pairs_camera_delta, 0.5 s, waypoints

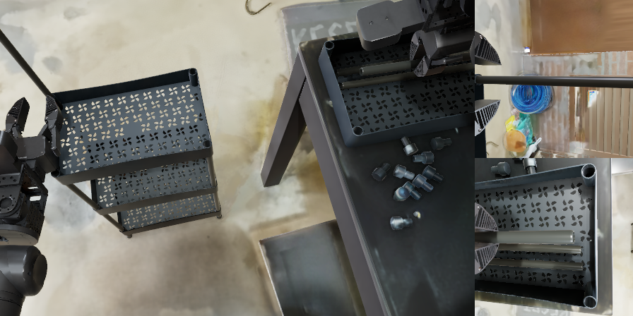R 297 -153 722, 14 24 96, -21 -94 26, 13. L -379 -103 855, -10 -84 54, 99 -10 3, 42. Camera 1467, 0 -35 -94

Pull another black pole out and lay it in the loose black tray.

R: position x=+4 y=+11 z=+21 rotation rx=-0.9 ry=+0.4 rz=-0.1 grip=-13 | L: position x=-1 y=+2 z=+2 rotation rx=-0.1 ry=+0.0 rz=-0.2 grip=+1
